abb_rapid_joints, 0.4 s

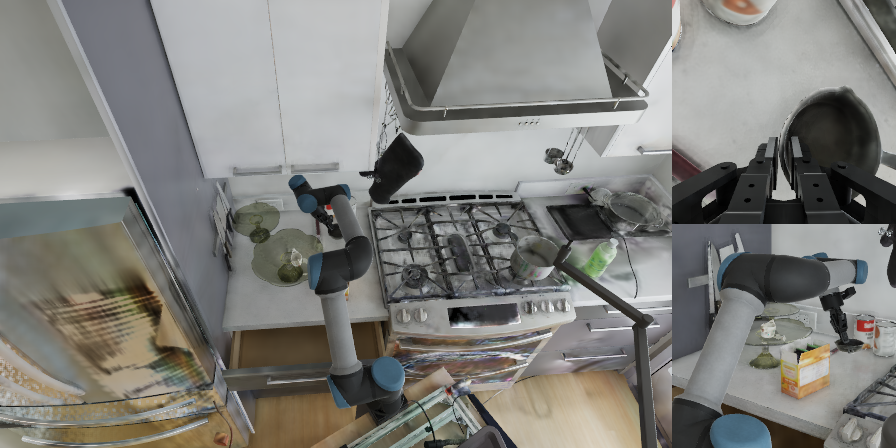R joints -194 -45 50 -82 -116 56, 724 -155 74, -31 -38 -87, -85 -31 43, 9. Camera -434 442 1503, 59 -32 -74, -48 -88 0
MoveAbsJ [-194.0,-44.7,50.3,-82.4,-116.1,55.8], vmax, fine, tool0;
g_MoveTo 8.7;

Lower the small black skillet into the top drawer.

MoveAbsJ [-194.0,-45.0,48.7,-80.9,-116.1,55.8], vmax, fine, tool0;
g_MoveTo 0.0;
